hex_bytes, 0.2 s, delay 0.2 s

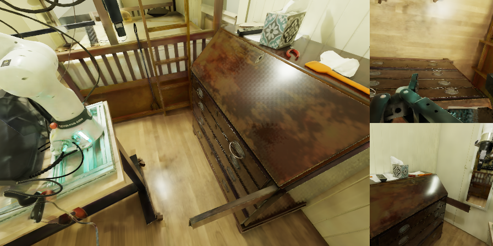R -203 104 504, -7 97 22, -40 -23 89, 88. Camera 667, -5 72 69, 100 8 0

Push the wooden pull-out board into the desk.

6B676488B7167A38AA009
